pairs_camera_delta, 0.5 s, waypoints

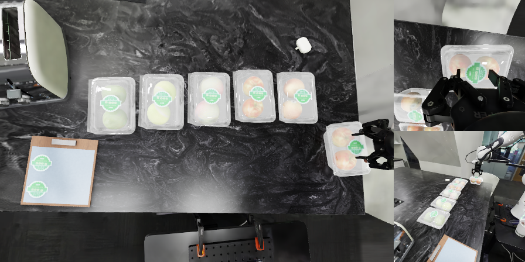R 510 47 668, -12 12 99, 7 99 -11, 68. Camera 700, 11 -13 -99

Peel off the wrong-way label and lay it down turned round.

position x=+0 y=+0 z=+1 rotation rx=+0.0 ry=-0.1 rz=+0.1 grip=-53
